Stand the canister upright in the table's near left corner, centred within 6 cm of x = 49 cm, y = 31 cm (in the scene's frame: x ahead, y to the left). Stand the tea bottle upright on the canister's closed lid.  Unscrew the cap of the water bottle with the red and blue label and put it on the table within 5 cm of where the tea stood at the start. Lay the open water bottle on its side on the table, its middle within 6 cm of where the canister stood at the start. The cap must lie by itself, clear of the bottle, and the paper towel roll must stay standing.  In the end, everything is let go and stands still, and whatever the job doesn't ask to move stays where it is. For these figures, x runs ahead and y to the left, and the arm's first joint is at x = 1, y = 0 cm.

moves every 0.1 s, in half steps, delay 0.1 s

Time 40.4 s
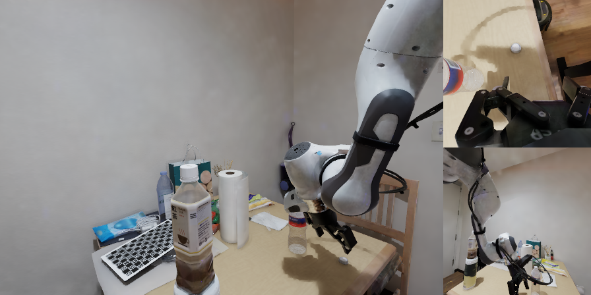C508 R582601399544587524544503410089e589458315

R416438562528480454500
R408446609527482457500
R408462644527484460500
R410476662523484462500
R424490644519486467500
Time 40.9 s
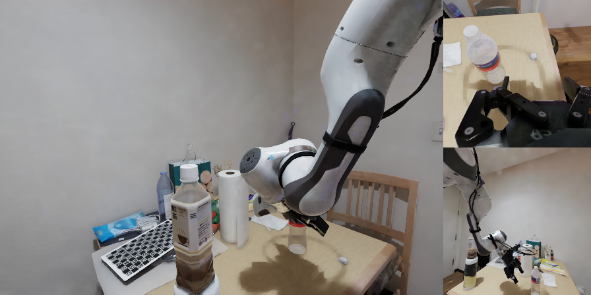C508 R566590408559570540555501417089e579462312

R437494622517488471500
R459498582512492478500
R474496554509494485500
R487492532508496490500
R492488521506498494500
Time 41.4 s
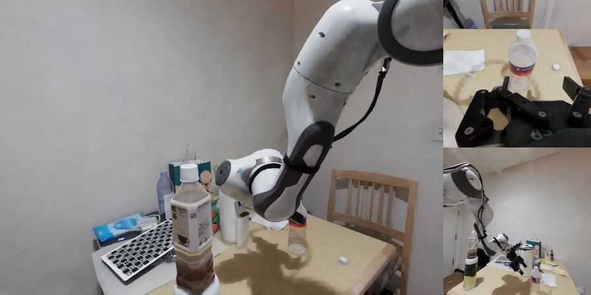C508 R557590423565560547559499420089e567474318

R496486517507498496500
R495488515505498497500
R498492513505498497500
R498496508
R500500504
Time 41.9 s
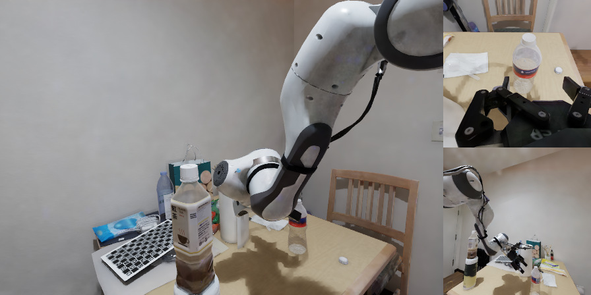C508 R556588425565558548560499420089e567475318

hold
hold
hold
hold
hold
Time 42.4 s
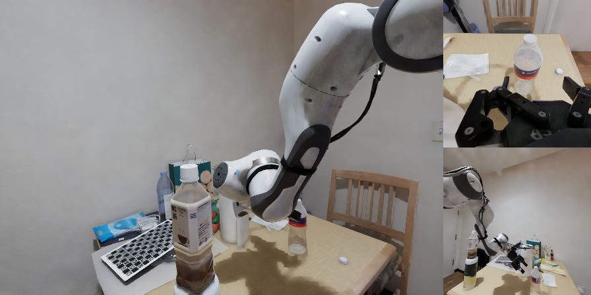C508 R556589425566557549560499420089e566476318

hold
R519516519
R536532539
R549546552
R551554560
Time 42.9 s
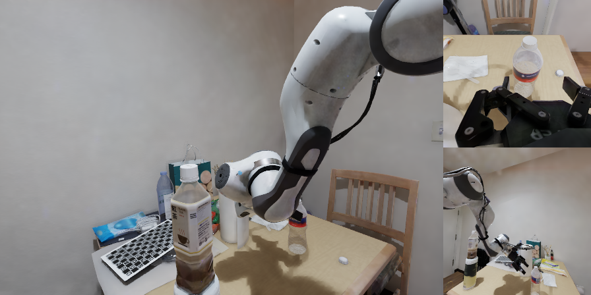C508 R559590427566557549560499420089e566477320

R545554554
R539548548
R533542541
R528538537
R517526527
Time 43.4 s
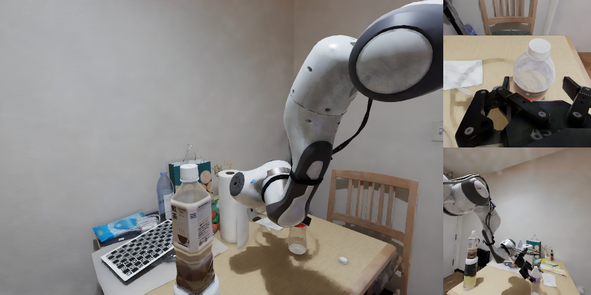C508 R569599435567557548559499419089e566482326

R504516518
R496508512500496504460
R492504510500496504460
R493502507500496504460
R494504506499498503460
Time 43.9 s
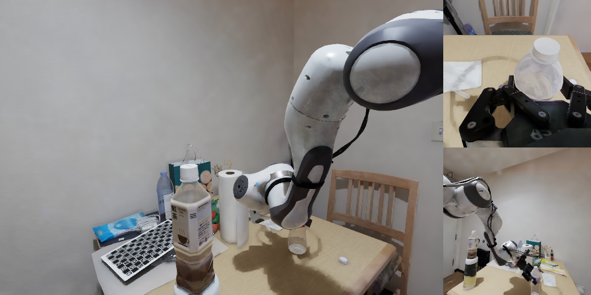C508 R571601438567557548559499419070e566484328

R498502504501498502460
R499504503500498500460
R500504500500498500460
R499504498500498500460
R499504498
